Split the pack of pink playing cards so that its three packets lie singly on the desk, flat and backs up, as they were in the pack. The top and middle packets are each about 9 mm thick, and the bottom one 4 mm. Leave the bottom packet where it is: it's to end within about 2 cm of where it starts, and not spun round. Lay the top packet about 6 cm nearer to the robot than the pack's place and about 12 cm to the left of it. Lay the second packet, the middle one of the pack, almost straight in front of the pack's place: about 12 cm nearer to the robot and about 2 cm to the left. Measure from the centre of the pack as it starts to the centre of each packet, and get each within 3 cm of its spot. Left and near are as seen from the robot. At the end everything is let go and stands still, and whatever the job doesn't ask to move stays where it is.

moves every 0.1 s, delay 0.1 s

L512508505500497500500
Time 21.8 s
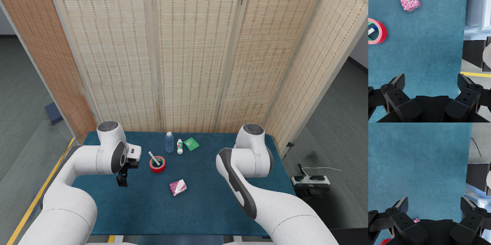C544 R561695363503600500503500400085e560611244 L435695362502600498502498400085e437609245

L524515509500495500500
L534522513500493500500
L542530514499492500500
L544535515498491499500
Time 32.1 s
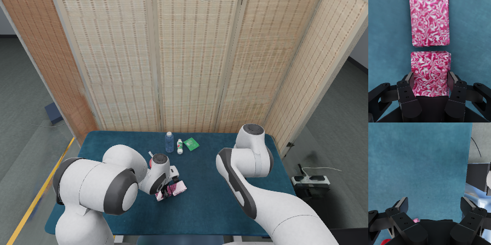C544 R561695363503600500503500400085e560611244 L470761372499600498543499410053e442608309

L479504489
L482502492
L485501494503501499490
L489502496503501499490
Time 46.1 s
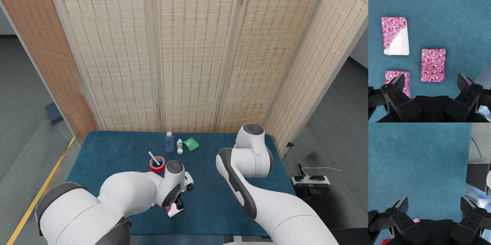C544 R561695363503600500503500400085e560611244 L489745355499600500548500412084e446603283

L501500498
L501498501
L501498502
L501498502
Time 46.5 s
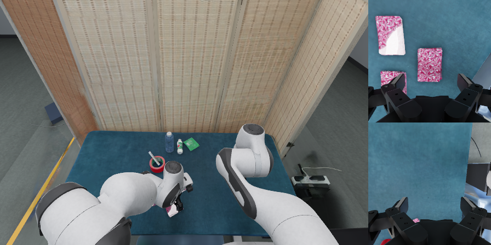C544 R561695363503600500503500400085e560611244 L489745354500600499548499412084e446603283

L500498501
hold
hold
hold
hold
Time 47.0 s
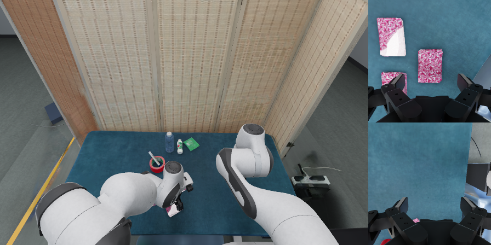C544 R561695363503600500503500400085e560611244 L489745355501600499548499412084e446603282

hold
hold
hold
hold
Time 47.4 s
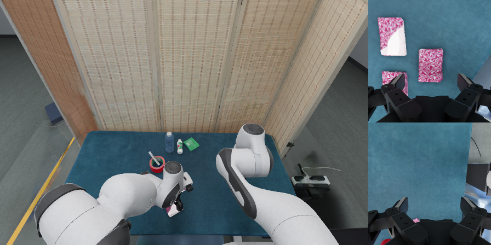C544 R561695363503600500503500400085e560611244 L489745355500600500548500412084e446603282

hold
hold
hold
hold
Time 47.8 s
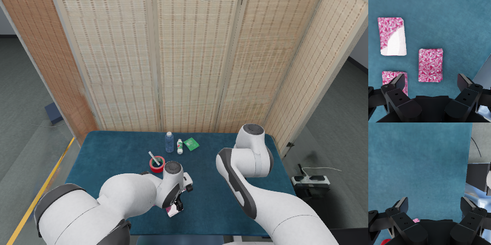C544 R561695363503600500503500400085e560611244 L489745354500600500548500412084e446603282

hold
hold
hold
hold
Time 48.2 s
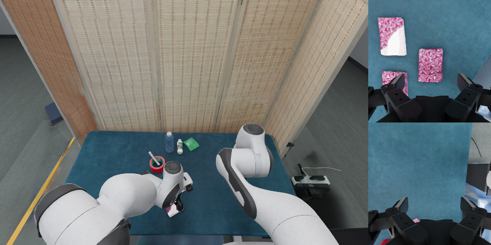C544 R561695363503600500503500400085e560611244 L489745354500600500548500412084e446603282

done
